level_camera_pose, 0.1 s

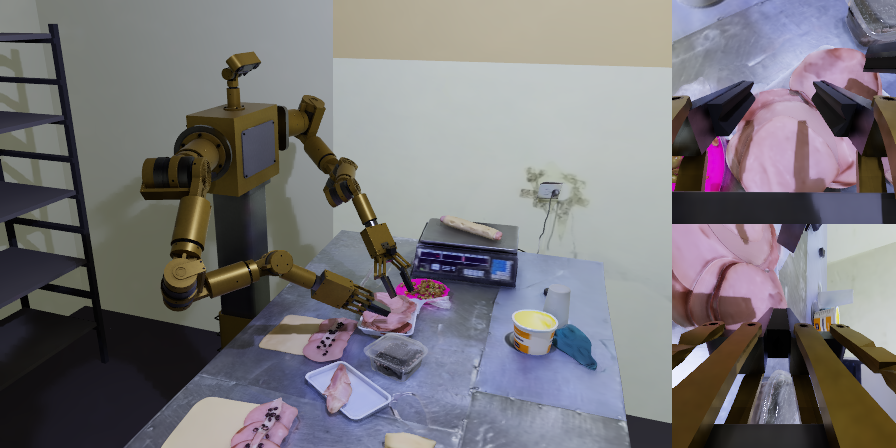R 141 832 1539, 85 48 19, 51 -84 -17, 0. L 204 825 1645, 39 76 -52, -80 0 -60, 61. Camera 914, 0 34 94, 100 0 0
R535708635585548519551416483000 L551706661539576448420500440061

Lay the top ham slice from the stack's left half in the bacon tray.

R536709638586547521548412502000 L551707661539576448420500440060
